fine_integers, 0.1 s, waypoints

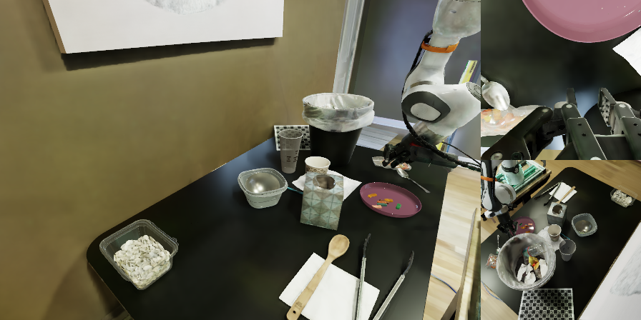R 370 -344 95, 46 -22 -86, 72 66 22, 25. Camera 203 603 545, 63 -63 -46, -72 -70 -3
36951,-34358,9519,11189,23466,-35,2541

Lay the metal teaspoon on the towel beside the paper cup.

28365,-42566,7903,7434,23992,-2485,2533
